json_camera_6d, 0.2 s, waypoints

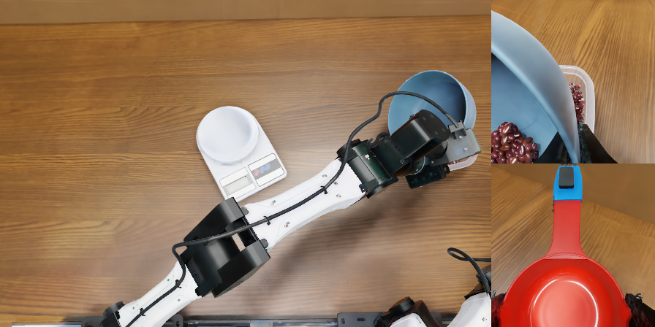R 530 131 705, 73 -20 65, 50 80 -32, 64. L 368 -20 774, 80 -10 59, 28 93 -22, 4. Camera 904, -2 -34 -94
{"right": {"position": [0.530, 0.131, 0.705], "rotation": [0.457, -0.558, -0.692, 0.501, 0.805, -0.318], "gripper": 0.064}, "left": {"position": [0.368, -0.020, 0.774], "rotation": [0.534, -0.341, -0.773, 0.278, 0.935, -0.221], "gripper": 0.004}}

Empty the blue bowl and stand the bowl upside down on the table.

{"right": {"position": [0.531, 0.129, 0.707], "rotation": [0.456, -0.558, -0.693, 0.518, 0.800, -0.302], "gripper": 0.024}, "left": {"position": [0.409, -0.008, 0.774], "rotation": [0.445, -0.340, -0.829, 0.228, 0.938, -0.262], "gripper": 0.000}}
